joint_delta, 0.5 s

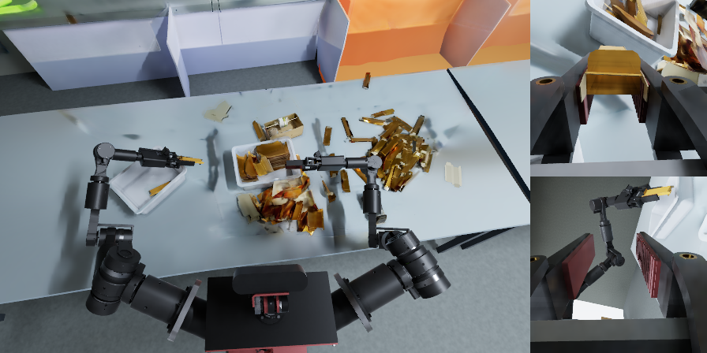R joints -76 82 124 -86 108 97 -1, 487 -115 290, 0 100 2, 27 2 -96, 40. L joints 50 63 -103 -68 -81 86 36, 594 327 177, 20 -80 -56, -83 -45 33, 26. Camera -120 15 1313, 48 -2 -88, -5 -100 0

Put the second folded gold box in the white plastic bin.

R500500500500500500500501 L493360450566542600695496
